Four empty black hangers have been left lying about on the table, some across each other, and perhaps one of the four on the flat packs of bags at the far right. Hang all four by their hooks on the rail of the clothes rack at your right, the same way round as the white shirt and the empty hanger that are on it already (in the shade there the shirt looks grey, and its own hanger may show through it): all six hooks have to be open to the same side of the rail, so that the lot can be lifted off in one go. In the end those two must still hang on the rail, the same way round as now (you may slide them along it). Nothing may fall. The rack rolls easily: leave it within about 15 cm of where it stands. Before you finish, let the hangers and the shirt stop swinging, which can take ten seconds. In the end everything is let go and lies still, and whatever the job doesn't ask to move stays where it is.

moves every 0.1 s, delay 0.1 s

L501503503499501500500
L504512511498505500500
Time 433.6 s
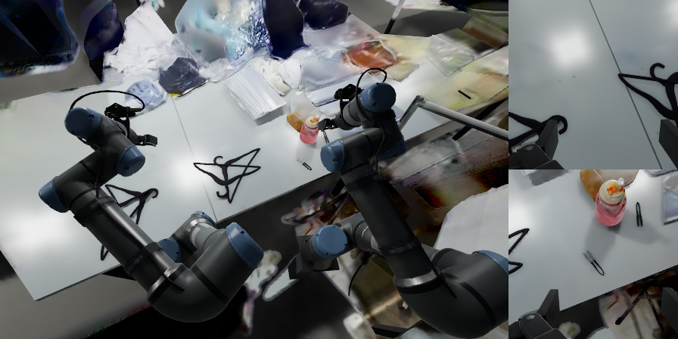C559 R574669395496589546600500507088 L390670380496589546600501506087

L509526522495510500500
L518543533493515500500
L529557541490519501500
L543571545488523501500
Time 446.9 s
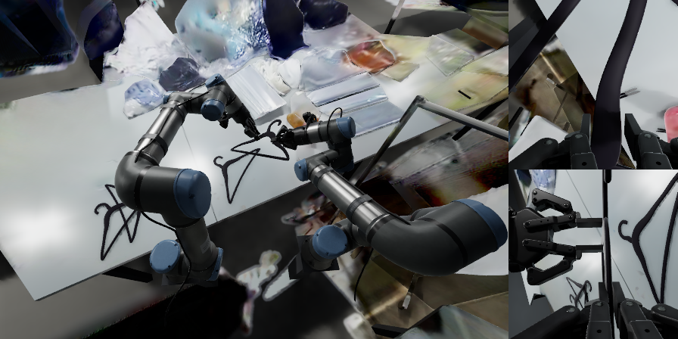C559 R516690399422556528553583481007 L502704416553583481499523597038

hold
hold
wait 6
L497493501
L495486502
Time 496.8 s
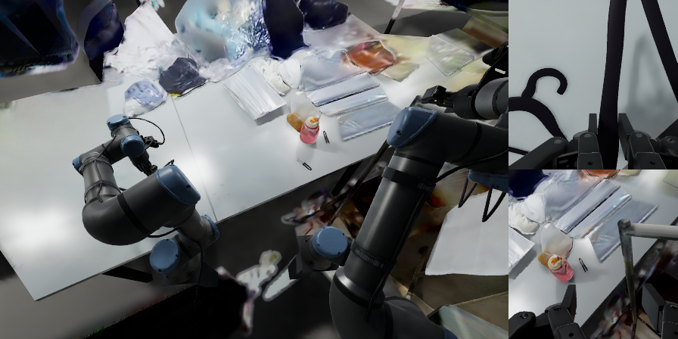C559 R620609362514570571592518464060 L377729378508597477591483462020

L553466512493484500490
L553466512493484500490
L553466512493484500490
L553466512493483500490
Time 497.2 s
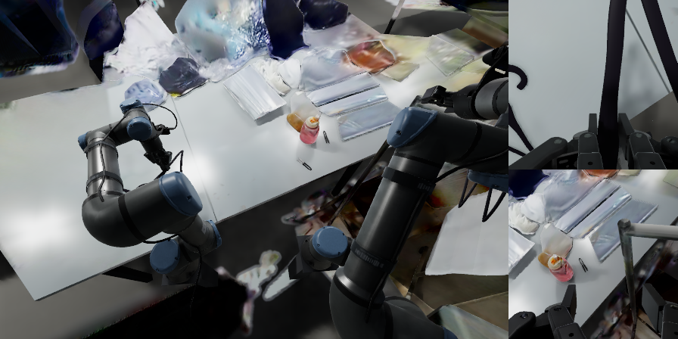C559 R620609362514570571592518464060 L397717383514594470597480483020

L553466513493483500490
L553467512493484500490
L553466513493484500490
L553466512493484500490
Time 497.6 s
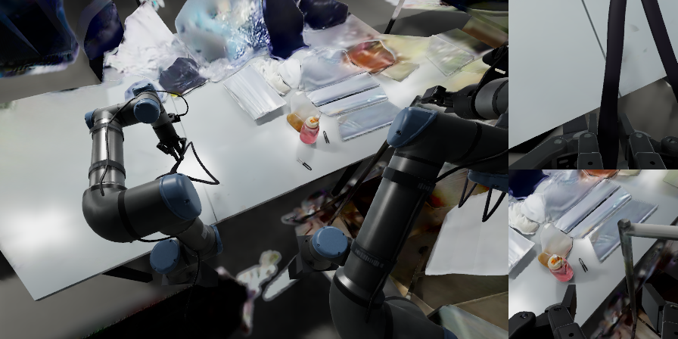C559 R620609362514570571592518464060 L416704388521591465598480506020

L553466513493484500490
L553467512493484499490
L553467513493484499490
L554466513492484499490
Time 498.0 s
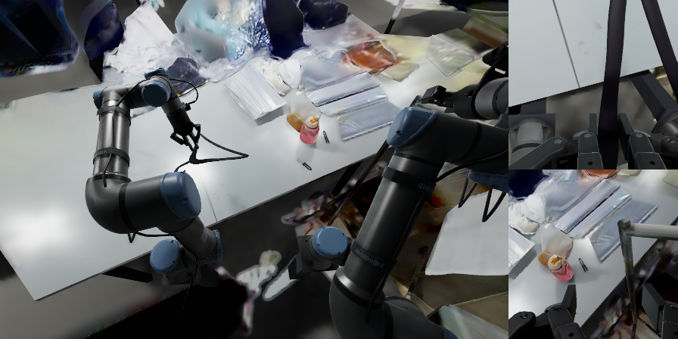C559 R620609362514570571592518464060 L435692393529588462594480527020

L554466513492484500490
L554466512493484500490
L553467512493484500490
L553467513493484500490
